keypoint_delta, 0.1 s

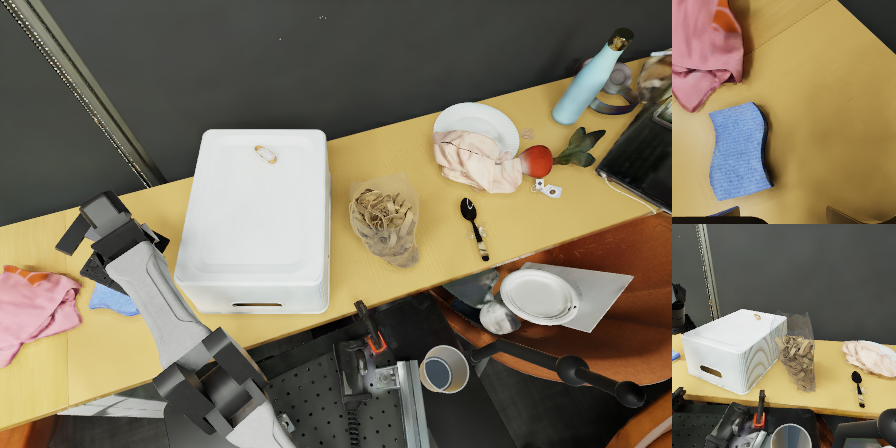R -388 748 273, -54 82 17, 32 1 95, 74. Camera 827, 0 89 45, 100 0 0

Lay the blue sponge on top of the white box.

R494499489491493508488493500
